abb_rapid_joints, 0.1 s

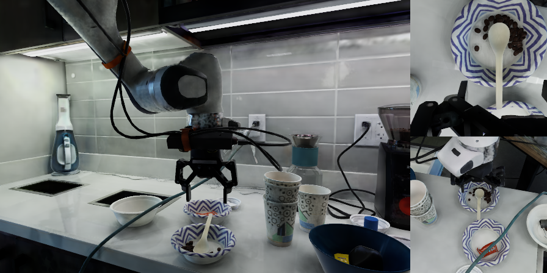R joints 7 9 2 -123 -2 133 -35, 557 86 109, 2 0 -100, -73 68 -2, 88. Camera 261 -408 323, 51 86 -9, 86 -51 -1
MoveAbsJ [7.1,8.6,1.9,-122.9,-2.3,132.9,-35.1], vmax, fine, tool0;
g_MoveTo 88.0;

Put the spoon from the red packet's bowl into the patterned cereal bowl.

MoveAbsJ [7.1,8.6,2.2,-121.9,-2.0,130.9,-35.4], vmax, fine, tool0;
g_MoveTo 87.7;
